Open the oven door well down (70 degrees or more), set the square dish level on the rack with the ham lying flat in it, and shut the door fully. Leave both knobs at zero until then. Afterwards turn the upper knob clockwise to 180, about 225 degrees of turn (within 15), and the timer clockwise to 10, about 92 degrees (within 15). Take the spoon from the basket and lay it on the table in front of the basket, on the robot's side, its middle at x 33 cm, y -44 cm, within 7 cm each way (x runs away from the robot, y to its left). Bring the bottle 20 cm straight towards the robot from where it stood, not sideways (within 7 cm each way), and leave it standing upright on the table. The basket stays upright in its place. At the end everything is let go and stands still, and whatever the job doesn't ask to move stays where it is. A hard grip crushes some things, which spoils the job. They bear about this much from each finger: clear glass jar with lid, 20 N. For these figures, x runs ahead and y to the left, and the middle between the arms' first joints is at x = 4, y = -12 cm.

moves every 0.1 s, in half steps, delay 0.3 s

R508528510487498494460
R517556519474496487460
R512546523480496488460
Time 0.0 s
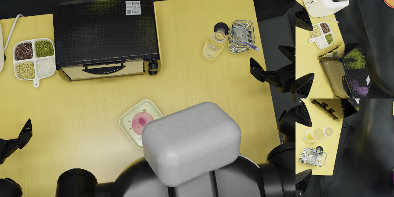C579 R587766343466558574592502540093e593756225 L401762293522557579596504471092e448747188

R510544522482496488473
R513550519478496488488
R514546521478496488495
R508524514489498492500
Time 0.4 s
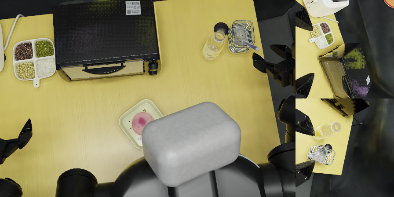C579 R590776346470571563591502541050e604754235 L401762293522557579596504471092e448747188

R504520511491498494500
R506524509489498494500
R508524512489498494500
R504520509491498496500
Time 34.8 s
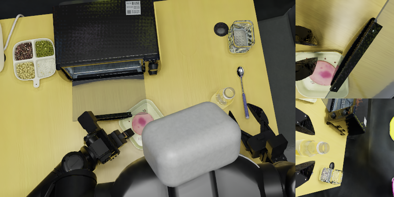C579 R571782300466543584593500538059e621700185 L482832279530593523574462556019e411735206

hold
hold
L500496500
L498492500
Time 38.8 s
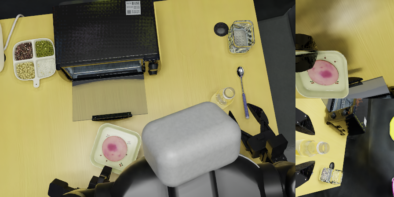C579 R571782300466543584593500538059e621700185 L467807250515588544527453584003e409696177

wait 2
L497500514
L495500526
L496498534502498500499
L496498534
L496500532
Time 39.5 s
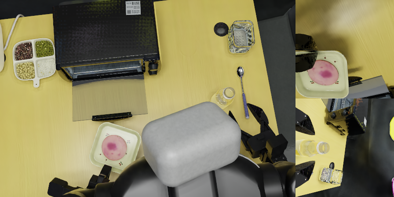C579 R571782300466543584593500538059e621700185 L466807252514588544527453584003e409697178

L496500532502498498499
L496498534
L496500530
L496500532500498500499
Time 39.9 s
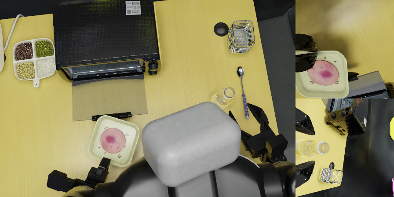C579 R571782300466543584593500538059e621700185 L466807257514588545526453584003e409700179

L496500532502496500499
L498498534
L499500528
L496500530500498498499
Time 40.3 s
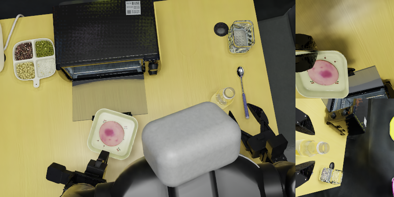C579 R571782300466543584593500538059e621700185 L464807264513587547524452584003e409705180

L496502530
L494502531
L496500532502498500499e512524500
L496500532e514524499
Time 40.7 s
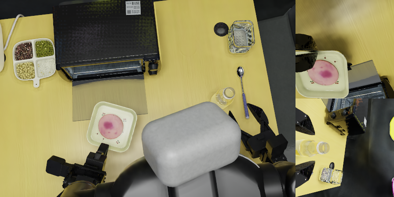C579 R571782300466543584593500538059e621700185 L464807269513587547523452584003e410709181

L494500531502496498499
L494500531
L494502531502496500499
L496502532
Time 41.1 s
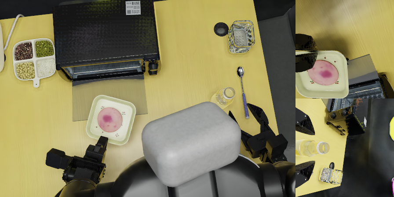C579 R571782300466543584593500538059e621700185 L463807276513587548522451584003e411714182

L498502530
L498502530500498498499
L498502530
L501502529502496500499
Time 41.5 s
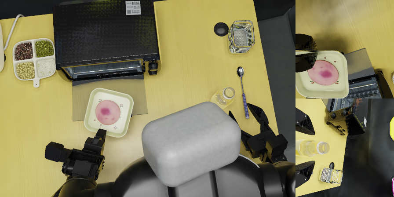C579 R571782300466543584593500538059e621700185 L462807281511587549521450584003e412718184

L501502529
L503504529500496498499
L500504531500496498499
L500502531502496498499
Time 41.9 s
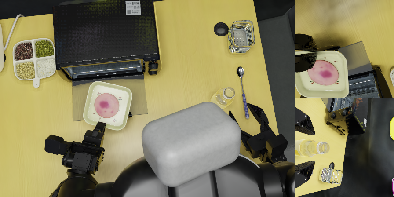C579 R571782300466543584593500538059e621700185 L461807288510586550519449584003e414724186

L501504529500496498499
L501504529500496498499
L500502531
L503504529500496500499
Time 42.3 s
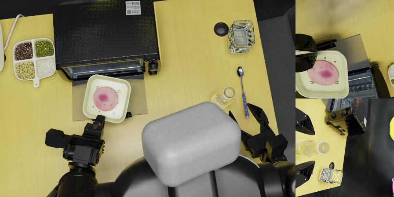C579 R571782300466543584593500538059e621700185 L461808293509586551516448584003e416728189

L503504529500494500499e522532512
L504504531502494498499
L502504531502494498499
L503506529
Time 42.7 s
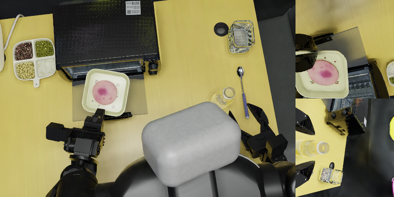C579 R571782300466543584593500538059e621700185 L460808299508586551514448584003e418733192

L505504529500496500499
L502504531502494500499
L504504531502494498499
L505506527500494498499
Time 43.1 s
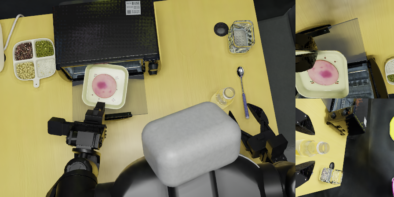C579 R571782300466543584593500538059e621700185 L460809306506585552511447584003e422739195

L505504529500494498499
L504504531502494498499
L502506531502494500499
L505506529500494500499
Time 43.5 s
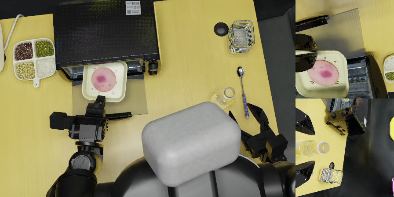C579 R571782300466543584593500538059e621700185 L460810312504584553506446584003e426744199

L507506530500494498499
L506504532502494498499
L505506529
L505506529500494500499
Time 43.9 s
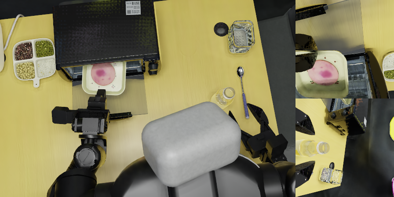C579 R571782300466543584593500538059e621700185 L460811318501584555503445584003e429748204

L505506529500494500499
L507506530502494498499
L505506529
L505506529500494498499
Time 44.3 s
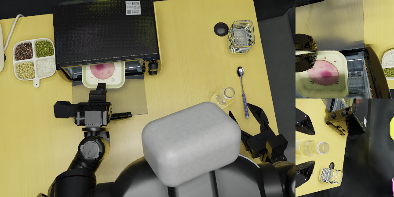C579 R571782300466543584593500538059e621700185 L460812324499583555499445583003e433752208

L504504531500494498499
L507506530502494500499
L505506525
L507504518500498498499
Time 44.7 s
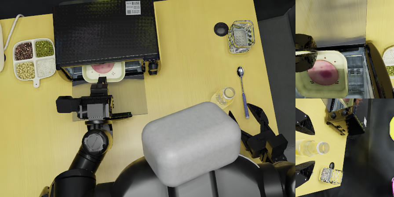C579 R571782300466543584593500538059e621700185 L460813329497583556496444583003e436755213

L503504517
L503506517
L503506519500498500499
L503504517
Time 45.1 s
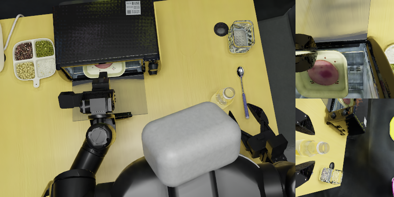C579 R571782300466543584593500538059e621700185 L460813333496583556494444582003e439756216

L503504515
L504506513
L504506511500498500499
L504504511
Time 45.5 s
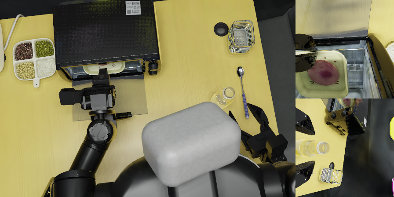C579 R571782300466543584593500538059e621700185 L460814336495582556493443582003e440757219

L506504509
L504502509
L505504507
L504504509
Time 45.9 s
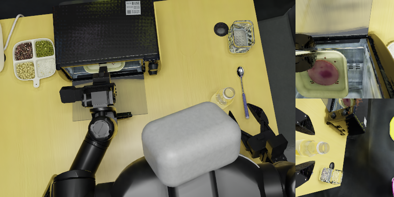C579 R571782300466543584593500538059e621700185 L460815338494582556492443582003e441758221

L504504509
L504502509
L505504505
L505506505
